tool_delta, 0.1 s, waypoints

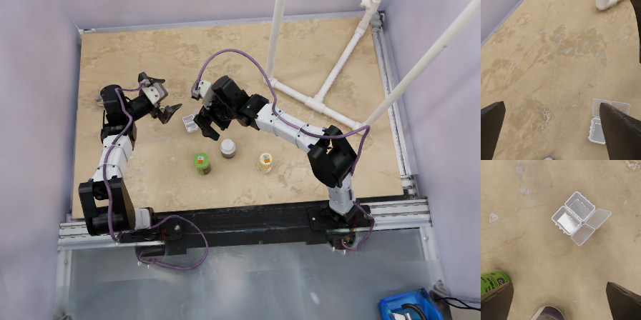R -102 1092 432, -69 70 17, 38 16 91, 82. L -220 1028 502, 74 24 63, 59 23 -78, 86. Camera 1215, -1 96 27, 100 1 0

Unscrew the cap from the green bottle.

R516483474482501515501 L500500500500501499501
